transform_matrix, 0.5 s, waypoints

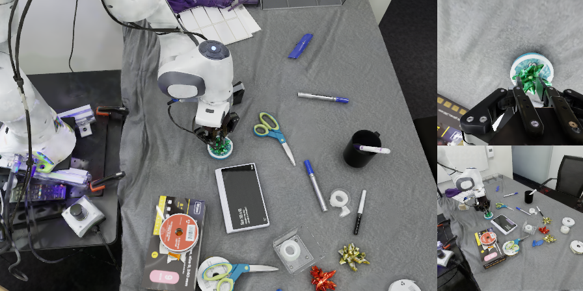R 485 -25 53, 1 -17 -99, 90 43 -6, 28. Camera 448 -536 1046, 3 45 -89, 100 -7 0
matrix: -0.430 0.903 0.009 0.485 0.889 0.426 -0.168 -0.025 -0.155 -0.064 -0.986 0.053; gripper: 0.028

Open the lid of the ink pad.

matrix: -0.374 0.920 -0.114 0.511 0.921 0.355 -0.160 -0.051 -0.107 -0.165 -0.981 0.097; gripper: 0.021
